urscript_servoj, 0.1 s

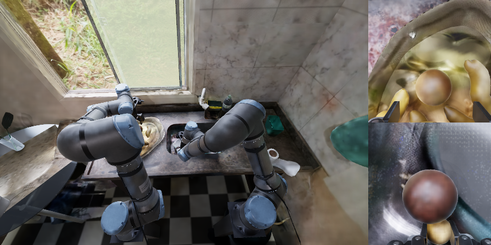R joints -47 -128 -115 -27 107 18, 436 21 18, -19 22 -96, 39 -88 -28, 30. L joints -73 -109 -99 -62 90 31, 597 350 236, 0 0 -100, -26 -97 0, 88. Camera -100 15 1060, 64 -2 -77, -3 -100 -1
servoj([-0.8202, -2.2255, -2.0051, -0.4644, 1.8707, 0.3117]) # right
rq_move(168) # right
servoj([-1.2808, -1.9005, -1.7298, -1.0863, 1.5753, 0.5450]) # left
rq_move(0) # left

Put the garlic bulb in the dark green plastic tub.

servoj([-0.8261, -2.2032, -2.0001, -0.4942, 1.8708, 0.3055]) # right
rq_move(254) # right
